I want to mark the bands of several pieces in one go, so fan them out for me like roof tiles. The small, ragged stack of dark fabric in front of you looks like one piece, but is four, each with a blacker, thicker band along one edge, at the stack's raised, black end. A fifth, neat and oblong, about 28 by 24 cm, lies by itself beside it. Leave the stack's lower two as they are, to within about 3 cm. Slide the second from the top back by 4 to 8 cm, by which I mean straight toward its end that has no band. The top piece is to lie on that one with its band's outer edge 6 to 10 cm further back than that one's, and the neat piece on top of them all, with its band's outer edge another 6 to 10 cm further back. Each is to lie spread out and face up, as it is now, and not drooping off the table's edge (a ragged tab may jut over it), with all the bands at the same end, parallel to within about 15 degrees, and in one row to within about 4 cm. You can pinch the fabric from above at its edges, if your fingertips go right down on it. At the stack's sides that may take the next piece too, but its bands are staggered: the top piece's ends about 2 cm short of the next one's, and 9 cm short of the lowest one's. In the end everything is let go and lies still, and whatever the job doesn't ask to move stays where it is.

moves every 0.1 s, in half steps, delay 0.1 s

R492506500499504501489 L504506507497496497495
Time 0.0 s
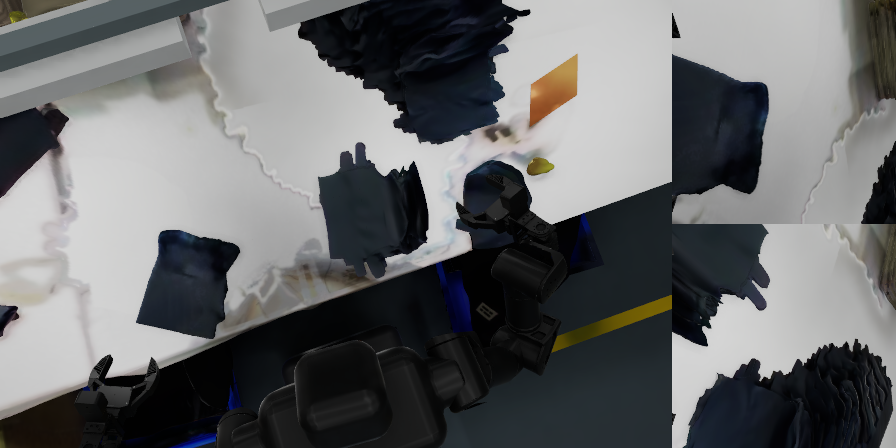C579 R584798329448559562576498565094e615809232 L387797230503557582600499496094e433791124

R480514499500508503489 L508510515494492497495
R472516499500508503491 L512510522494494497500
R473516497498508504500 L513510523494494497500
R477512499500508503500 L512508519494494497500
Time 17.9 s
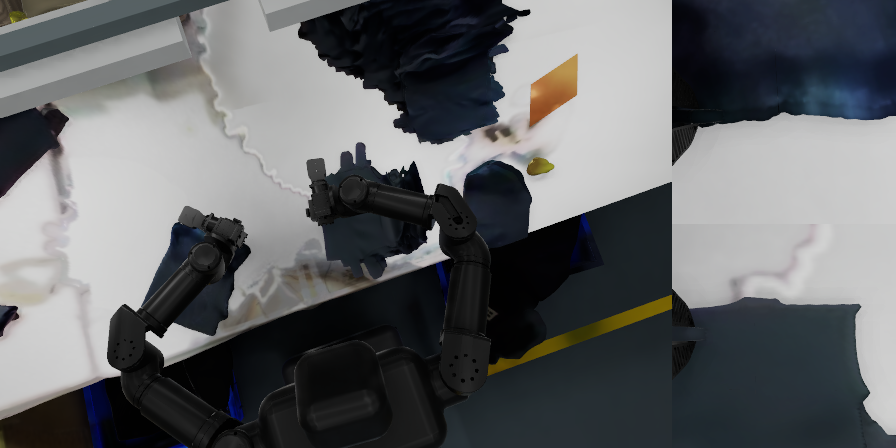C579 R496855320501600500598499519009e572771295 L432854302494600501542502591009e400772227

R474490501 L532496506501510501492
R479490500 L527494506501508501492
R477490499e484488503 L527496506500508500492
R475492499e481488503 L529496506500510500492
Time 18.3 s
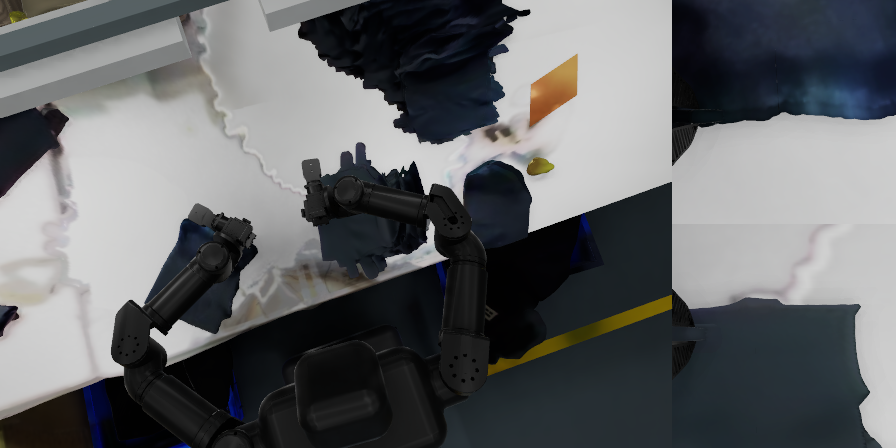C579 R493855320501600499598499518009e569771295 L438854303493600502547502588009e402772229

R476492500 L529498506501510501492
R477494499 L529498506501508501492
R476494500 L531498504501508499492
R475494499 L529496506501508499492e509488516
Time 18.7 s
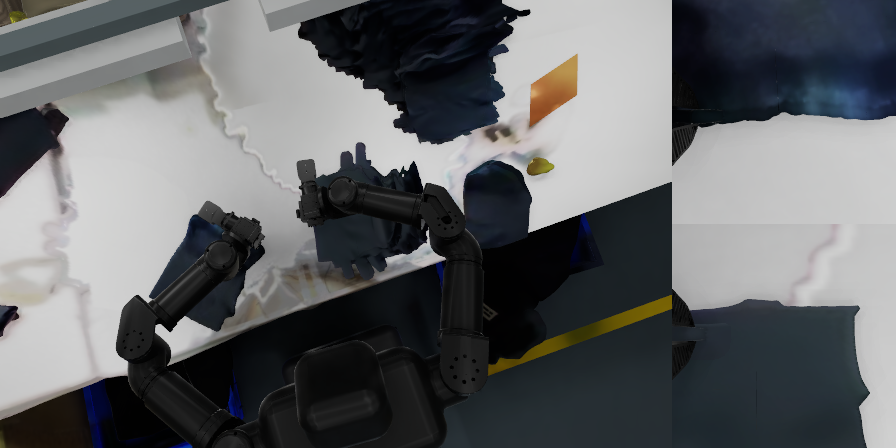C579 R489855319501600500598499519009e566771296 L444854303493600502552502585009e403772231

R480494499 L524496505501506501492e509488516
R483498499 L519498507501506501492
R483502499 L518502505501506501492
R483504499 L518502505
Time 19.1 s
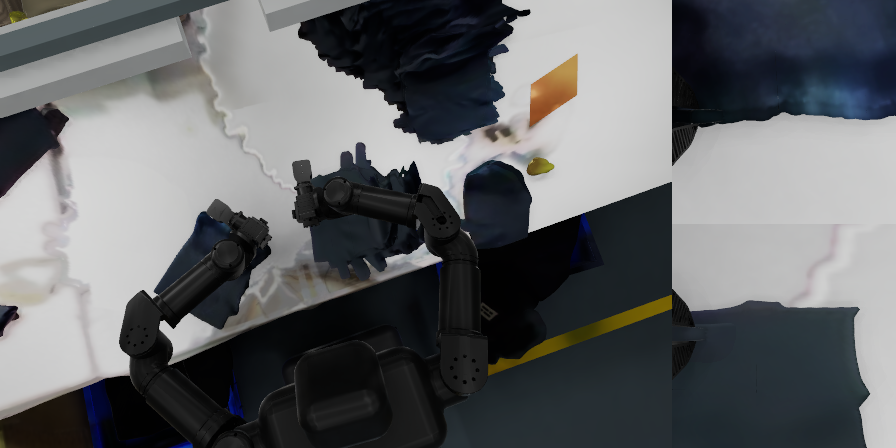C579 R487855319501600500598499518009e563771295 L448855303493600503556502583009e405771233

R483504499 L520502504500504500492
R486502499 L517504504
R485502498 L514504504500504500492
R489500499 L510502502
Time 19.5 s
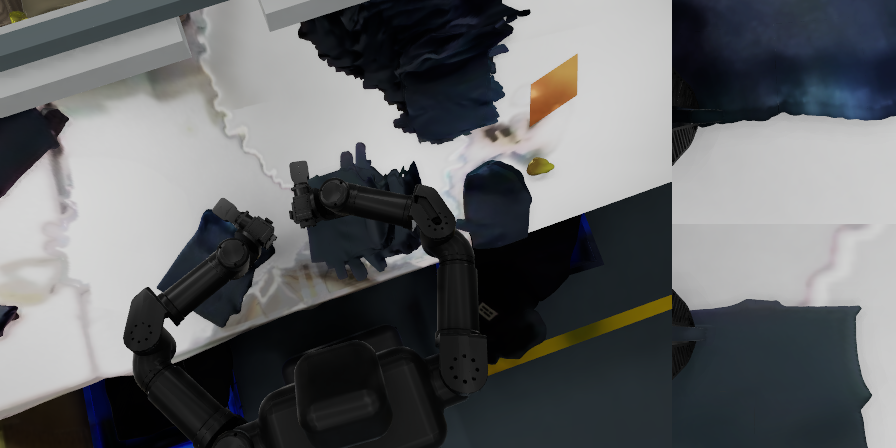C579 R485857319501600500598499518009e562771295 L451855304493600503558502581009e406772235

R492498500501500501514 L506500500501502501522
R493496501501500501514 L504500502501500501522
R493496498499500501511 L504500502500500500518
R493496498499500501505 L501500501500500500508
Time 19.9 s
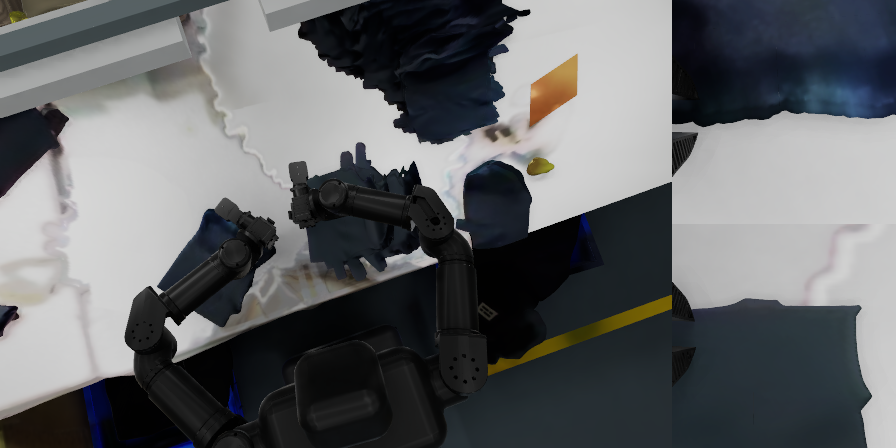C579 R485857319501600500598499518021e561772295 L451856304493600503558502581028e407772235

R493494498
R494496500
R496496501
R497496500
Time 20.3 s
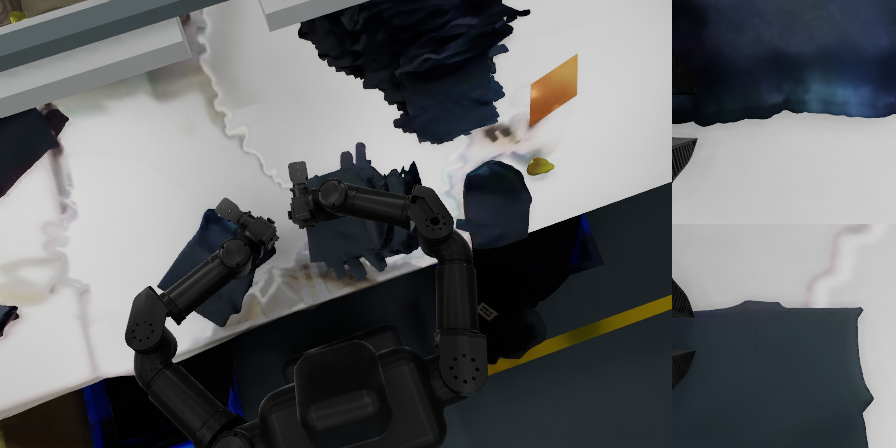C579 R484857319501600500598499518022e561772295 L452856304493600503559502581030e407772235

R496496501 L501494501
R494496500 L501490501
R494496500 L501488501
R496496501 L500488503
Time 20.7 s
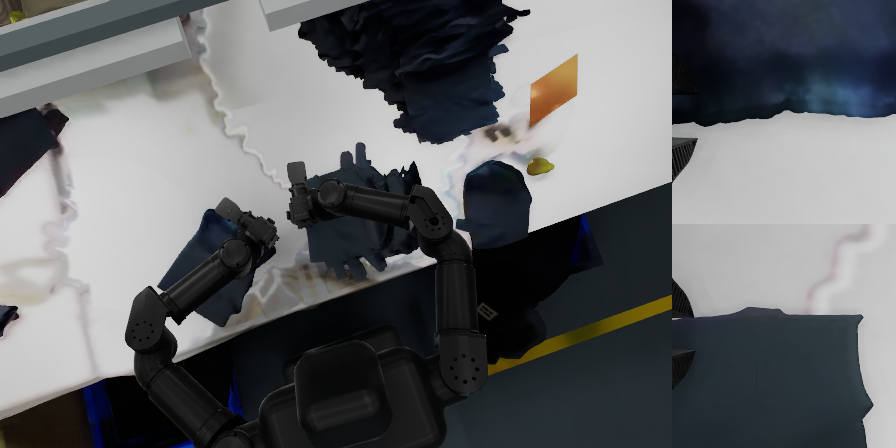C579 R483857318501600500598500519022e560772295 L452855304493600503559502581030e407772235

R496496501 L499490501
R496496501 L499490501
R497496500 L497490500
R497496500 L496490501
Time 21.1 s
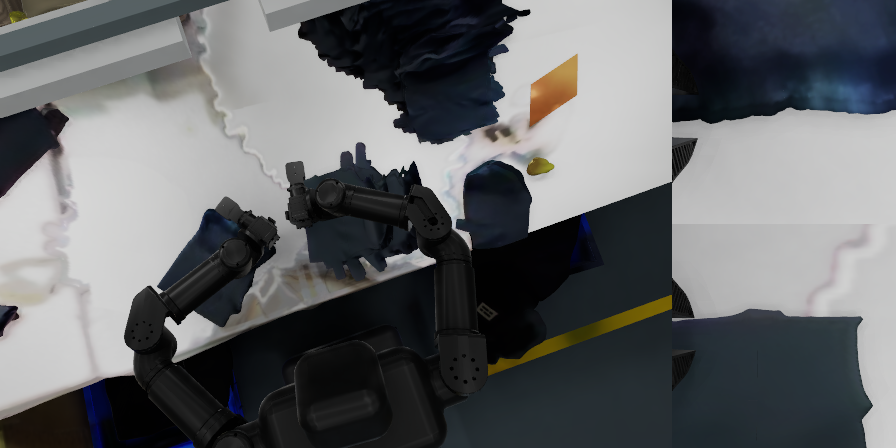C579 R483856318501600500598499518022e559771295 L452853304493600503559502581030e407771235

R496496501 L496490501
R494496500 L496490501
R496498501 L496490501
R499498501 L496490501
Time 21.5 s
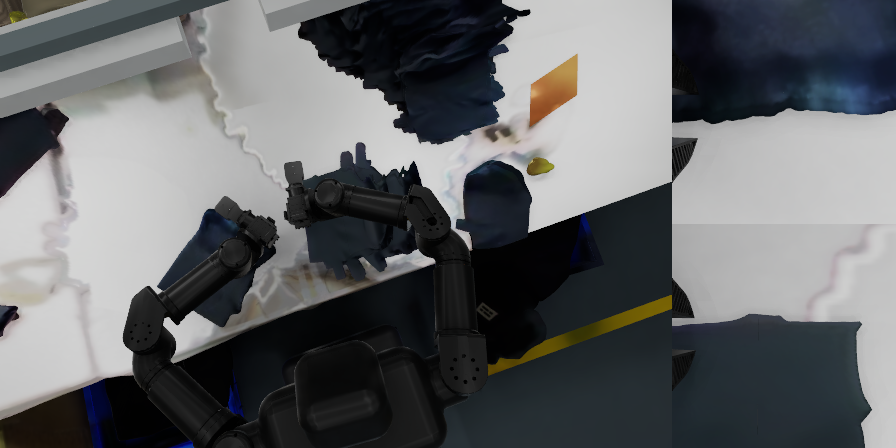C579 R482855318500600500598500518022e559771295 L452852304493600503559502581030e407770235

R497496500 L497490503
R497496500 L499490501e496484501
R497498500 L497492500e496486501
L496494501
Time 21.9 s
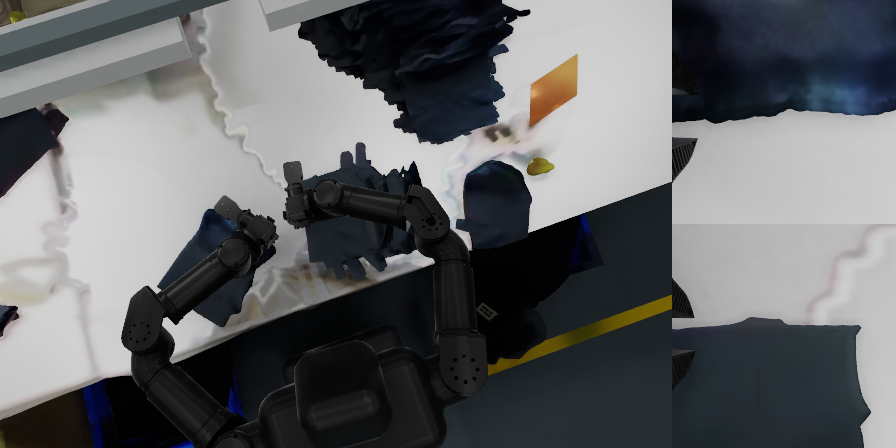C579 R481855318500600500598500519022e559771295 L452850304493600503559502581030e406769235

hold
hold
hold
hold
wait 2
